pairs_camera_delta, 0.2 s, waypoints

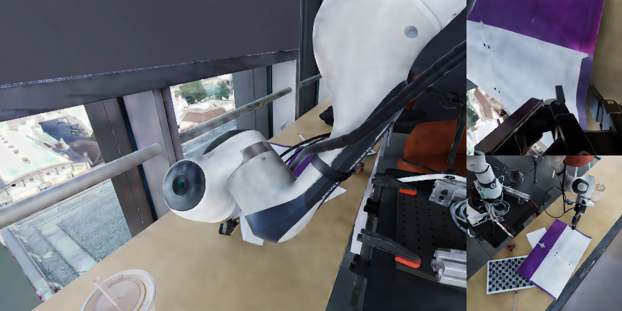R 17 146 619, 25 31 92, -26 93 -24, 26. Camera 414, -9 -90 -42

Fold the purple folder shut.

position x=+2 y=+2 z=+0 rotation rx=-0.3 ry=+0.2 rz=-0.5 grip=-1
